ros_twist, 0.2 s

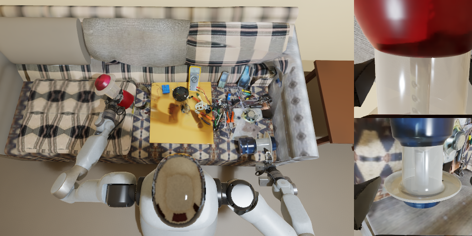R 218 -509 95, 69 -4 -72, 72 15 68, 98. L 587 421 163, 92 3 -39, -21 87 -44, 90. Camera 16 -3 1389, 31 2 -95, 3 -100 -1

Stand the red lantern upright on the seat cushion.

right_twist: {linear: {x: 0.000, y: 0.000, z: 0.000}, angular: {x: 0.00, y: 0.00, z: 0.00}}
right_gripper: {position: 0.098}
left_twist: {linear: {x: 0.039, y: 0.110, z: -0.023}, angular: {x: 0.70, y: -0.29, z: 0.03}}
left_gripper: {position: 0.050}
